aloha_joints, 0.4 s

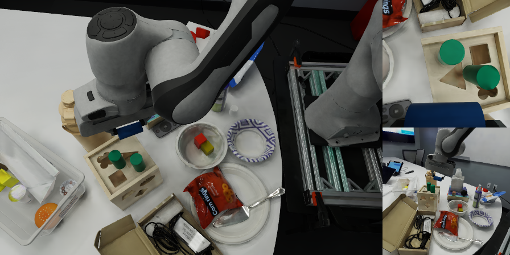R joints -11 17 26 -125 -9 147 -54, 567 147 233, 11 7 -99, 87 48 13, 57. Camera 410 420 777, 2 -45 -89, -100 -5 1
[-0.199, 0.288, 0.447, -2.177, -0.151, 2.561, -0.942, 0.73]

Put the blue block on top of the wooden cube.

[-0.146, 0.480, 0.388, -2.053, -0.258, 2.605, -0.917, 0.65]
